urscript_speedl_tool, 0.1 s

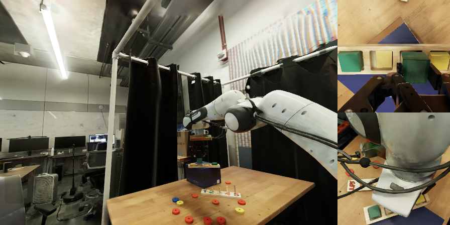R 209 204 1008, 1 100 7, -99 0 16, 36. Camera 381, 1 -14 99, 100 5 0

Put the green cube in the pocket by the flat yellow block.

speedl(in_tool([0.000, -0.003, 0.001, 0.00, 0.00, 0.00]), a=5)
rq_move(255)
